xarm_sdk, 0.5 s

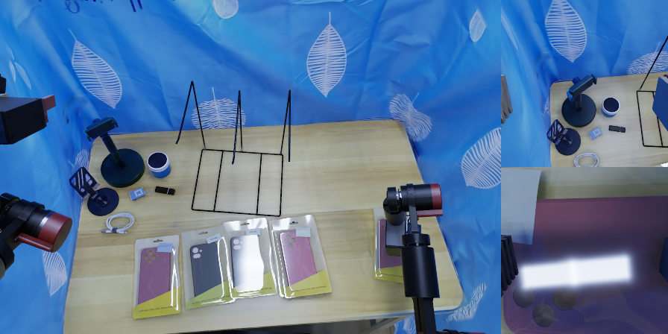R 443 -401 28, 9 -36 -93, -98 12 -14, 70. L 465 373 516, 79 0 -61, 0 -100 0, 70. Camera 62 -16 1005, 51 2 -86, 4 -100 0
right.set_servo_cartesian([442.8, -400.8, 28.0, -171.2, -20.2, -100.0])
right.set_gripper_position(850)
left.set_servo_cartesian([465.3, 373.0, 516.3, -179.7, -52.3, -0.3])
left.set_gripper_position(850)

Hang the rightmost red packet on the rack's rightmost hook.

right.set_servo_cartesian([430.5, -390.2, 39.0, -171.5, -19.9, -100.0])
right.set_gripper_position(847)
